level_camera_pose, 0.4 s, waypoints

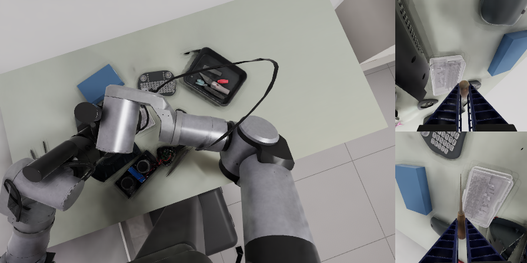R -244 623 115, -30 93 23, 61 37 -70, 14. L -272 626 91, 7 85 52, -61 -38 70, 17. Camera 702, 0 99 11, 100 0 0
R439656279470593523561537430014 L432656273507585552439462570017

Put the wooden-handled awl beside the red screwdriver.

R439656279470593523561537430030 L432656273507585552439462570000
